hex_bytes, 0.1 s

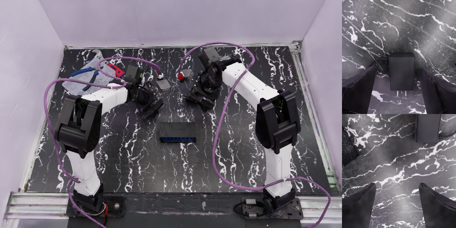R 114 871 550, -33 94 12, 36 1 93, 61. L -108 932 561, 50 82 26, 46 0 -89, 61. Camera 959, -2 87 50, 100 3 0

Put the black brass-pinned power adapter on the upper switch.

8008008008008008004B880080080080E800804C4E
